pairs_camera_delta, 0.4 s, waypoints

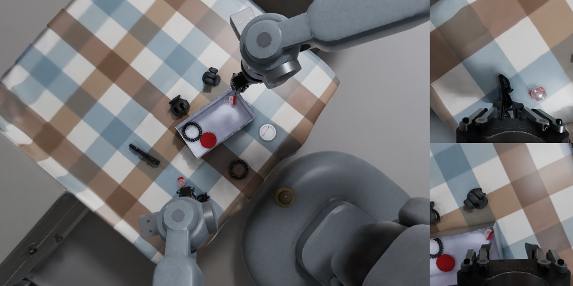R 84 -137 855, 0 6 100, 91 -41 2, 53. L -60 149 933, -1 1 100, -24 -97 1, 17. Camera 952, 0 -6 -100

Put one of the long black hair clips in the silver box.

R: position x=+42 y=-48 z=-7 rotation rx=-0.1 ry=+0.3 rz=+4.6 grip=+1 | L: position x=-1 y=+1 z=+0 rotation rx=+0.0 ry=-0.1 rz=+0.0 grip=-17
